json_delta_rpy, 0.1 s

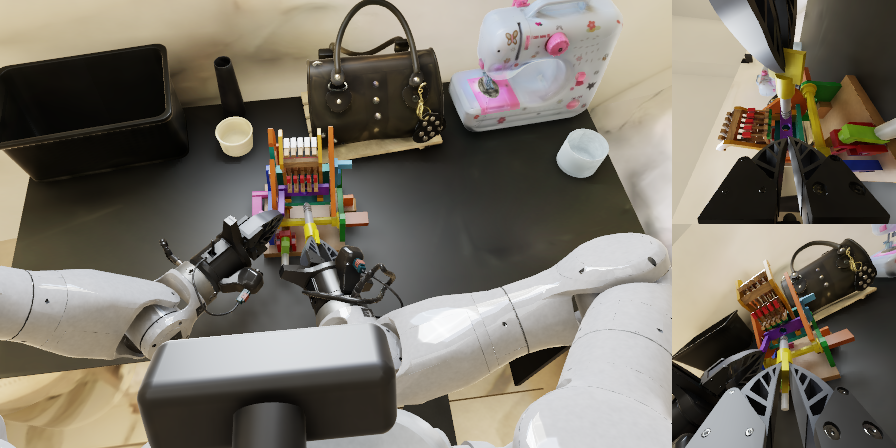R 393 -19 130, 92 20 -34, 1 -88 -48, 7. L 460 39 121, 69 -72 -8, -10 1 -99, 10. Camera 0 -27 856, 51 -4 -86, -7 -100 0

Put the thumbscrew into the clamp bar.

{"right": {"position": {"x": 3.6, "y": 1.6, "z": -1.3}, "rotation": {"roll": 0.9, "pitch": 0.4, "yaw": -1.2}, "grip": 0.00}, "left": {"grip": 0.00}}
